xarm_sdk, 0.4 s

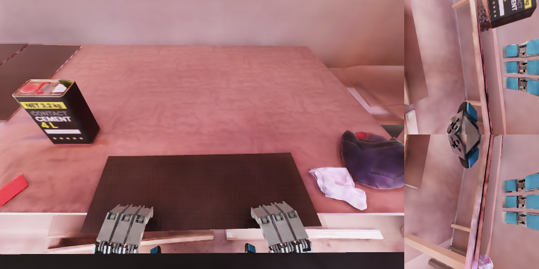R 285 -154 20, 71 10 -69, -67 39 -63, 68, tips -101 -55 142, -116 -136 144, -91 -155 141, -64 -171 138. L 279 144 21, 69 -3 -73, 68 40 62, 74, tips -102 55 141, -117 144 143, -89 159 142, -59 171 138. Base. Head 0 47. Camera 128 1 603, 68 -1 -73, -1 -100 1
right.set_servo_cartesian([285.1, -153.8, 19.6, -137.6, 20.2, -102.7])
right.set_gripper_position(404)
right.move_thumb(-101.2, -55.1, 142.0)
right.move_index(-116.5, -136.5, 143.9)
right.move_middle(-91.0, -155.4, 141.2)
right.move_ring(-63.7, -171.5, 138.3)
left.set_servo_cartesian([278.7, 144.1, 21.4, 139.5, 16.8, 106.5])
left.set_gripper_position(432)
left.move_thumb(-102.1, 54.6, 141.3)
left.move_index(-117.2, 143.9, 143.5)
left.move_middle(-89.1, 159.3, 141.8)
left.move_ring(-59.2, 170.9, 138.0)
base.move(0.0, 0.0, 0.0)
head.move(0.0, 46.9)

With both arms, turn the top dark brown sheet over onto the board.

right.set_servo_cartesian([285.1, -153.9, 15.8, -137.6, 20.2, -102.7])
right.set_gripper_position(422)
right.move_index(-116.4, -136.3, 143.9)
right.move_middle(-90.9, -155.2, 141.2)
right.move_ring(-63.6, -171.3, 138.2)
left.set_servo_cartesian([278.8, 144.2, 17.1, 138.8, 16.5, 105.8])
left.set_gripper_position(436)
left.move_thumb(-101.8, 54.3, 141.4)
left.move_ring(-59.1, 170.8, 137.9)
head.move(0.0, 46.8)
